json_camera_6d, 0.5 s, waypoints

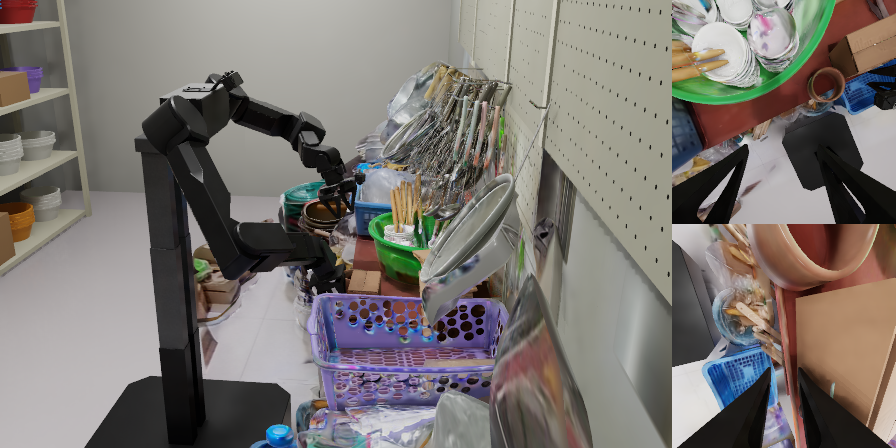R 11 211 1843, 42 82 38, 90 -31 -32, 30. L 25 -40 2038, 30 94 17, -51 30 -81, 79. Camera 853, 0 -94 -34
{"right": {"position": [0.011, 0.211, 1.843], "rotation": [0.141, -0.473, 0.870, 0.895, -0.314, -0.315], "gripper": 0.030}, "left": {"position": [0.025, -0.040, 2.038], "rotation": [0.808, -0.158, -0.568, -0.508, 0.303, -0.806], "gripper": 0.079}}

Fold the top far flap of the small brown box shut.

{"right": {"position": [0.019, 0.206, 1.842], "rotation": [0.147, -0.481, 0.865, 0.891, -0.314, -0.326], "gripper": 0.029}, "left": {"position": [0.025, -0.040, 2.038], "rotation": [0.807, -0.159, -0.569, -0.507, 0.309, -0.805], "gripper": 0.078}}
